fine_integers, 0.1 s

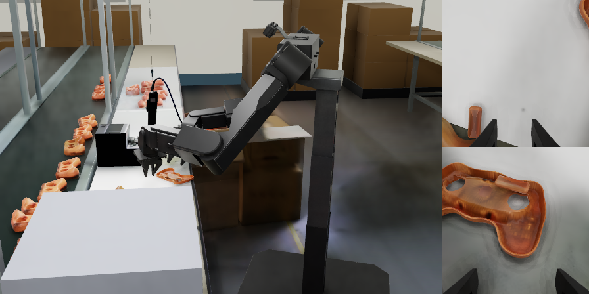R 578 17 31, 9 81 -58, 99 -11 0, 56. L 593 242 70, 19 -20 -96, -73 -68 0, 25. Base. Camera -122 1827 797, 26 -90 -34, -96 -27 0
57814,1694,3081,-17559,-15693,-9062,5583,59314,24193,7044,27563,-12072,3847,2500,0,0,0

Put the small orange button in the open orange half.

57814,1695,3082,-17568,-15694,-9058,5576,59574,25272,6521,27499,-12414,3524,2636,-22,-7,1
